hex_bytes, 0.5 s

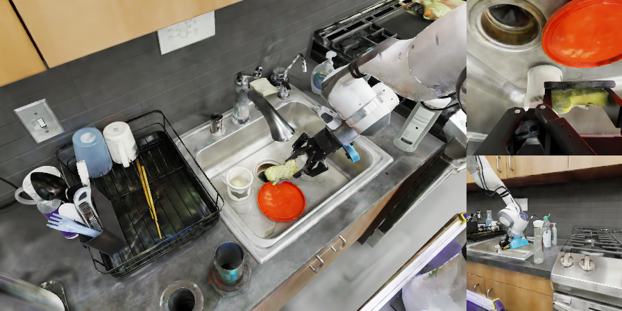R 185 761 565, -66 73 -19, 27 -1 -96, 57. Camera 875, 0 78 63, 100 0 0

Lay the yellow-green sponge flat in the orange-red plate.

9278CD9FB71287270DCF5
